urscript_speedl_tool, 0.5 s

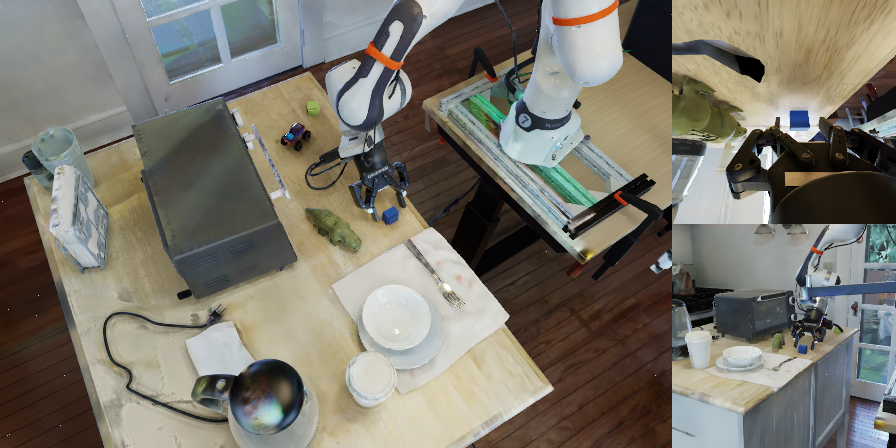R 130 992 656, 34 74 -58, 86 1 52, 71. Camera 1015, 1 85 53, 100 -1 0

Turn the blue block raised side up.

speedl(in_tool([-0.009, 0.000, 0.000, -0.01, 0.72, 0.00]), a=5)
rq_move(51)
